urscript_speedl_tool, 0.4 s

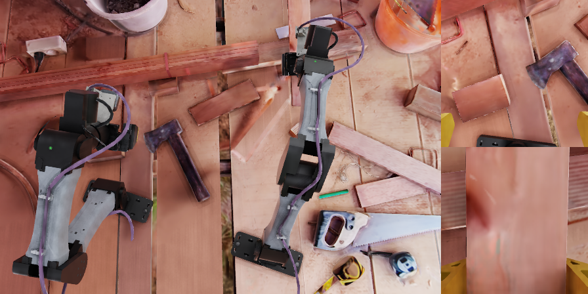R 236 1005 470, 5 87 49, 100 -7 2, 63. L -272 879 237, 8 91 40, 98 0 -19, 93. Camera 1097, 0 98 21, 100 0 0

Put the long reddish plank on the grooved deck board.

speedl(in_tool([-0.014, 0.002, 0.037, 0.02, -0.08, 0.00]), a=5) # right
rq_move(196) # right
speedl(in_tool([0.000, 0.000, 0.000, 0.00, 0.00, 0.00]), a=5) # left
rq_move(0) # left
